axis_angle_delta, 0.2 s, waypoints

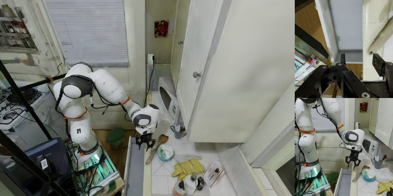R 292 -234 111, -34 -11 -93, 69 -71 -17, 50. Camera -10 -688 1025, 46 62 -63, 80 -60 0

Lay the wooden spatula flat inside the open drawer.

position: 1.0 -3.9 -0.7; rotation: -0.04 -0.59 -0.80 17.9; gripper: 5.0
